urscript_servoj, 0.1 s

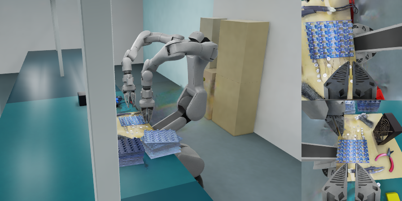R joints 23 -61 -128 -114 52 -31 37, 461 -123 82, 4 42 -91, 100 -9 0, 29. L joints -21 27 124 -115 -62 56 -26, 402 79 33, 0 0 -100, -99 15 0, 12. Camera 961 1687 809, -32 -88 -34, -94 34 0
servoj([0.4078, -1.0565, -2.2310, -1.9814, 0.9101, -0.5350, 0.6494]) # right
rq_move(194) # right
servoj([-0.3717, 0.4756, 2.1681, -2.0049, -1.0859, 0.9830, -0.4489]) # left
rq_move(230) # left

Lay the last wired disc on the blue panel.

rq_move(191) # right
servoj([-0.4173, 0.5808, 2.2238, -2.0711, -1.0570, 0.9635, -0.4542]) # left
rq_move(227) # left
